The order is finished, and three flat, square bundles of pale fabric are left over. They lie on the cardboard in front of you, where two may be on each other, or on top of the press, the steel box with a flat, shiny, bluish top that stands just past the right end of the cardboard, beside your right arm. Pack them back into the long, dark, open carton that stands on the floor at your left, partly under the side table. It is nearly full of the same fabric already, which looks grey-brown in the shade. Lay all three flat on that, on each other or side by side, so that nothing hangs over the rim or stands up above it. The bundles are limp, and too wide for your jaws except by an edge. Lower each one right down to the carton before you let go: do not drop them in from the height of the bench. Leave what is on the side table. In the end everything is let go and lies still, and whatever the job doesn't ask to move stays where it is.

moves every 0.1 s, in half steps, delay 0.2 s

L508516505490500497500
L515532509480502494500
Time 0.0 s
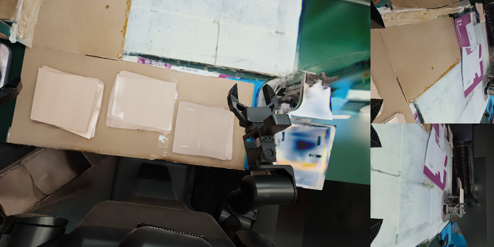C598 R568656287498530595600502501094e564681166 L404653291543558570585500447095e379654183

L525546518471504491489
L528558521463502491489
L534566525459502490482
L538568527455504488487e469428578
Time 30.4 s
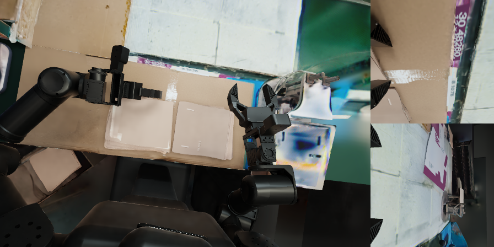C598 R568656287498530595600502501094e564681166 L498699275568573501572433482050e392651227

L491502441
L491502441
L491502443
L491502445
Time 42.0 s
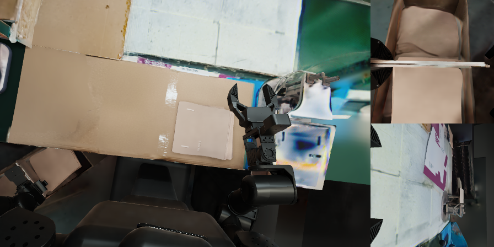C598 R568656287498530595600502501094e564681166 L362773177464593487576537554007e371636204

L557568539495500506494
L547570536497500506494
L539570532498500504494
L528566523498500504494
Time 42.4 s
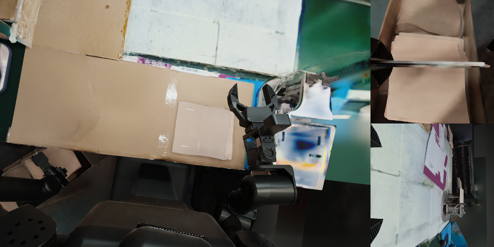C598 R568656287498530595600502501094e564681166 L375788187460590483573543553007e381652209

L521564516498500504494
L515554511498500504494e544546484
L509546509e538538481
L504532504
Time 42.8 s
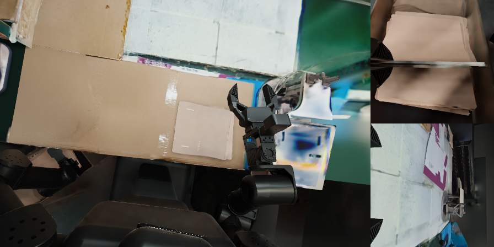C598 R568656287498530595600502501094e564681166 L381801191457588482572546552007e392663209

L504520502498500502494
L502510502
L504506500
L506502499
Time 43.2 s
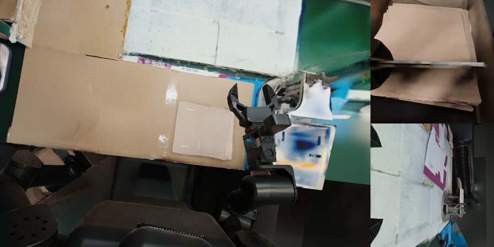C598 R568656287498530595600502501094e564681166 L381805192456588481571548551007e396667208

L506502499
L504502498
L506502499
L506502499
L504502500
L504502500
L504502498
L504502498
L504502498
L504502498
L504500502
L502500504
L501502506500500498514
L501502510
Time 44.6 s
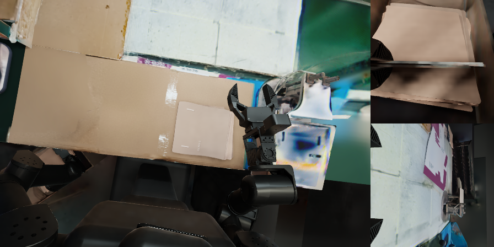C598 R568656287498530595600502501094e564681166 L380805192456588481571547551007e397667208

L503496508500500498509
L503492508502500498500
L508478505503498490511
L514468503504496482511
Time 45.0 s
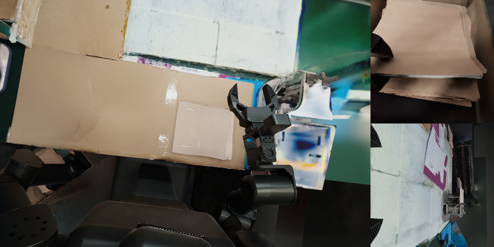C598 R568656287498530595600502501094e564681166 L382805193458589481572545552018e394665208

L512444499508496473513
L521424494513496465508
L517402485515496465506
L524390482517498465500
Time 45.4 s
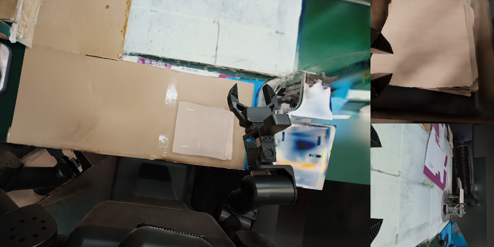C598 R568656287498530595600502501094e564681166 L386795193477596487579526556032e383653208

L520378480517502469500
L516370479517506471500e444374455
L514368481514508475500e457372458
L510370483512510479500
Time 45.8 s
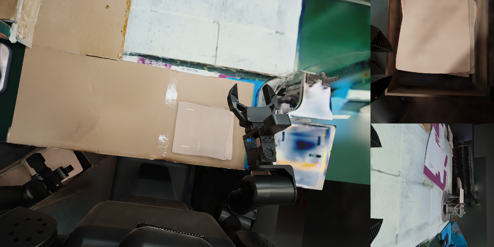C598 R568656287498530595600502501094e564681166 L391770191502600502583498555035e368628202

L517372489510512479500
L519374492508514481500
L534382503510516479500
L547390510510516477500
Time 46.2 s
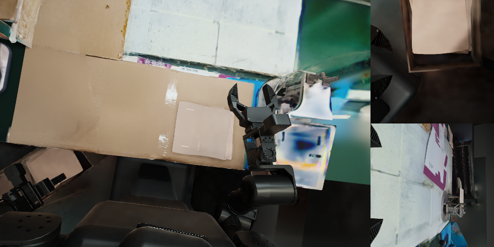C598 R568656287498530595600502501094e564681166 L394747190517598509586481548035e364606197

L564400524508518475500
L573406537508520473500
L582408545511522471500
L583410543508522473500
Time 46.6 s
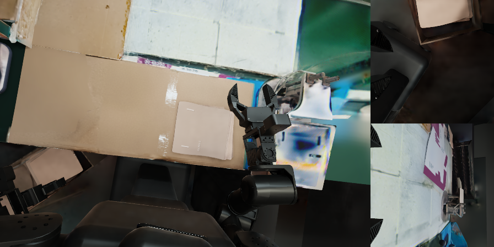C598 R568656287498530595600502501094e564681166 L408722195540591512585459532035e368583196

L585412544508520473500
L586416546510520473500
L592434550510518479500
L595448557507514485500
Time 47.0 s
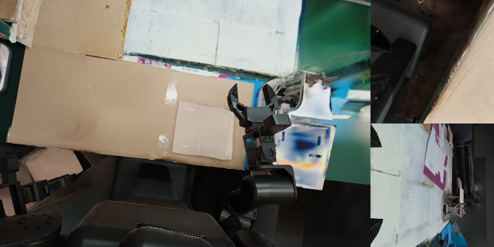C598 R568656287498530595600502501094e564681166 L426703203560579510578439517035e373572196

L605464559507510491500
L611480564506508497500
L621484563505506494500
L621486567506506497500
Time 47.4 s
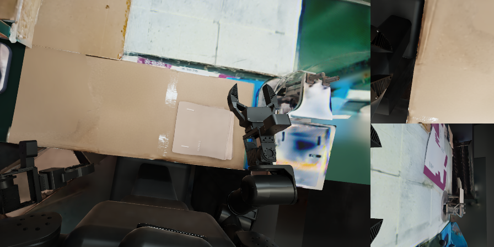C598 R568656287498530595600502501094e564681166 L447697216565575509575434510035e372574198

L621488567506506497506
L621488565506506497506
L619488567506506497506
L618488571506504497500
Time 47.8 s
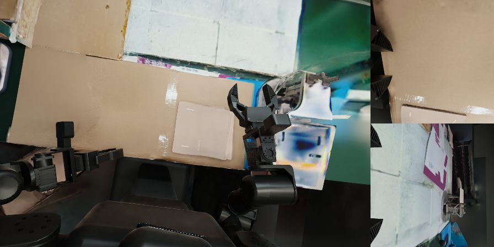C598 R568656287498530595600502501094e564681166 L471696228566575509575434506039e367598204

L616490572506502497500
L616488570506504497500
L616490572506504499500
L616490572506502499500e612642550
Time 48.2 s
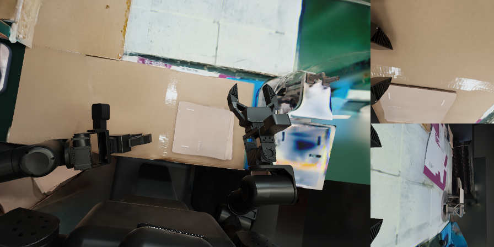C598 R568656287498530595600502501094e564681166 L495695241566574509574433501042e374634213

L614492568e622614549
L614494570504502498500
L612494570506504501506
L613496568504504500506
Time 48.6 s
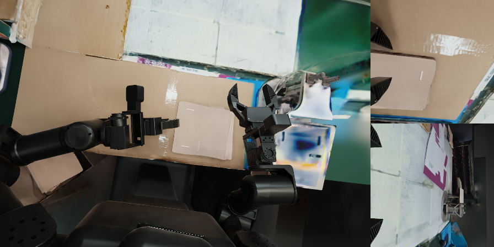C598 R568656287498530595600502501094e564681166 L520693256567573510574433498042e397658224

L613496568504504500506
L611500568e622506549
L595500561504502502500e609498538
L582498551
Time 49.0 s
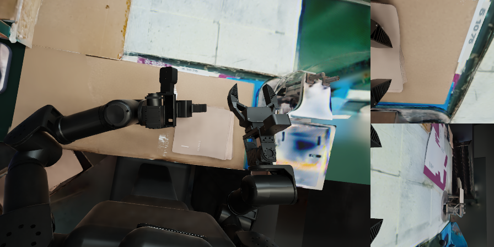C598 R568656287498530595600502501094e564681166 L544692269568573510574432494048e421662236

L555500541
L538500525504502502500
L515504513
L504502504
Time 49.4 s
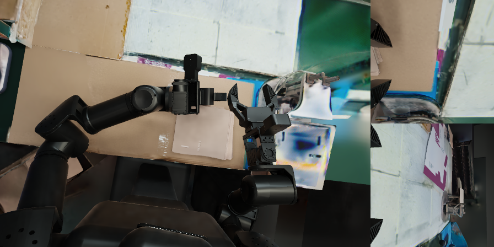C598 R568656287498530595600502501094e564681166 L557692277568573510574433493049e436661241

L498504502
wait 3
L498514498
L498526496
L497534492
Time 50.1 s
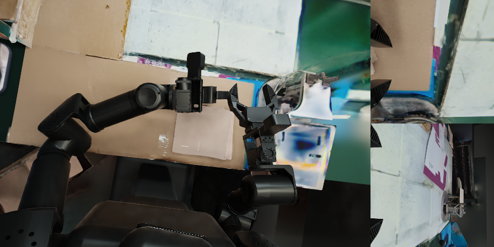C598 R568656287498530595600502501094e564681166 L557692277568573511574433492049e437660241

L495536490
L493528483
L494520479
L495510469e482504494
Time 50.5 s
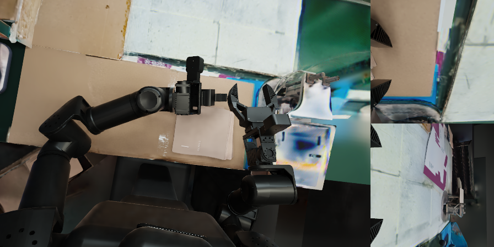C598 R568656287498530595600502501094e564681166 L557698275567573510574433492049e436662240

L493506461e481506492
L494502451
L495502443
L493504437
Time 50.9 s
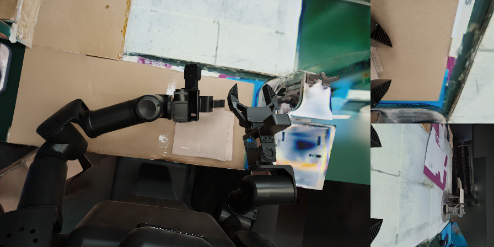C598 R568656287498530595600502501094e564681166 L556699269567573511574433492049e433664237

L491504437
L492504435
L492502435
L493502441
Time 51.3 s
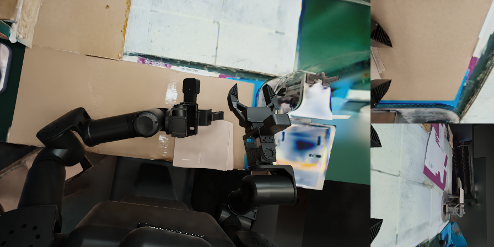C598 R568656287498530595600502501094e564681166 L555699257567573511574433492049e431668233

L495502447
L495498461
L496494472
L493480485
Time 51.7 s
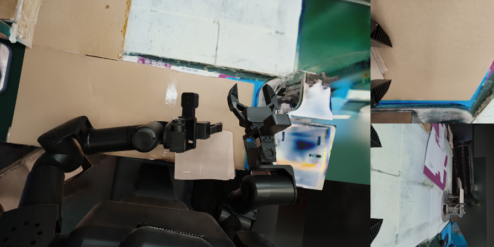C598 R568656287498530595600502501094e564681166 L554699247567573511574433492049e429670229

L491468489
L472464479496502496500
L452464470495502494500
L426482447494502495500
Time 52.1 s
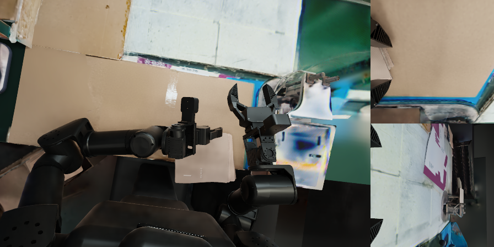C598 R568656287498530595600502501094e564681166 L551693243568573509573432492049e425671226

L410490426493504493500
L399500413491506493500
L395502413491506493500
L396502409493506493500e372450421
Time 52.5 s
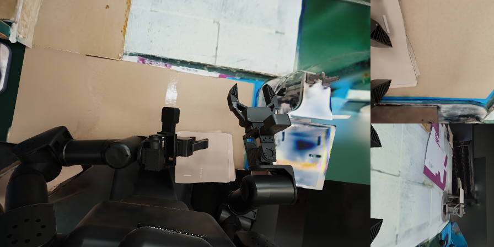C598 R568656287498530595600502501094e564681166 L534691230571570504570429493049e407667218

L394502408493506493500e374426421
L437502444492504495500
L479504482
hold
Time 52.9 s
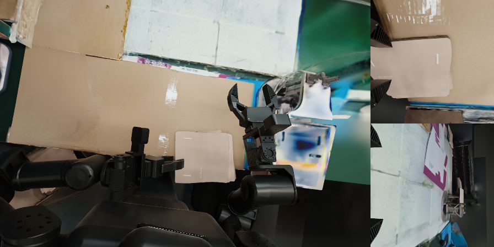C598 R568656287498530595600502501094e564681166 L515692214575566497566425494049e386659207

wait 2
L497502488498502496500
L492506477499504490500
L487520469497504486500
L485528463493506483500
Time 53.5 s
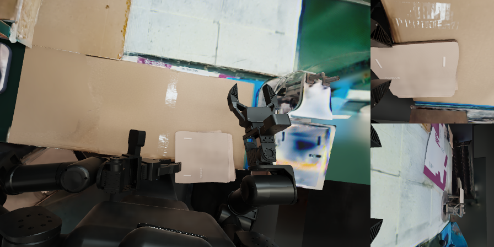C598 R568656287498530595600502501094e564681166 L516692213577564496563423494049e383656205

L489540465493506483500
L496546476495504484500
L512544483495502488500
L525538492497500490500
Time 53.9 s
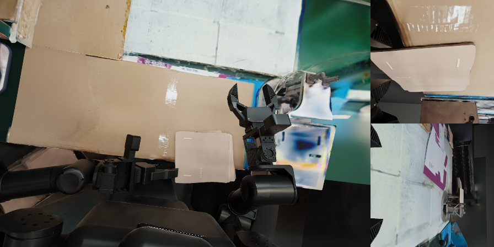C598 R568656287498530595600502501094e564681166 L515697206586550491549413494049e379652201

L543518496497500490500
L549512496497500494500
L546502498499500494493e537542485
L536500497501500494494e531534485
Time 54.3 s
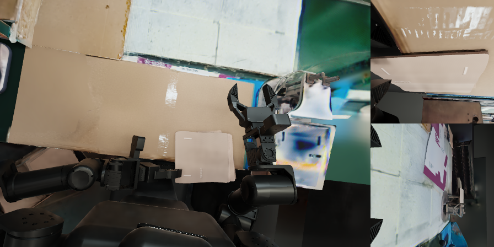C598 R568656287498530595600502501094e564681166 L522702205589544490543410495049e383658199

L522496502500500496478
L510496501500500498481
L502492502500500500471
L496488502500500500479
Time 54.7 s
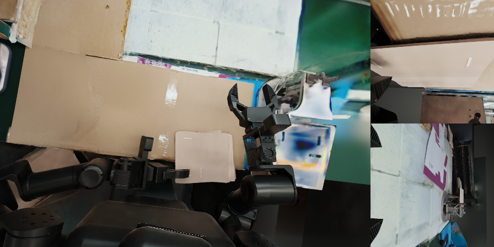C598 R568656287498530595600502501094e564681166 L527701204591541490541409495030e388663198

L496484504500500500478
L496486504500498502487
L498488502502498502494
L500490502502500502495
